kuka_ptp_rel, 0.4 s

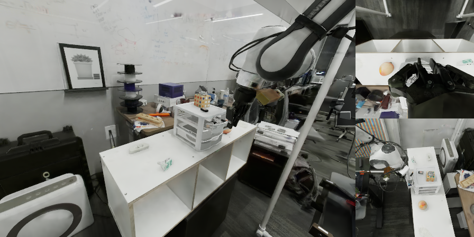R joints 16 9 -17 -139 1 158 -1, 535 -7 451, 16 -2 -99, 1 100 -1, 33. Camera 267 523 687, 70 -60 -38, -63 -77 6

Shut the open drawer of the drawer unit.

PTP_REL {A1 -0.42, A2 3.77, A3 0.23, A4 5.64, A5 1.80, A6 -2.00, A7 -1.29}
GRIP(32.1)
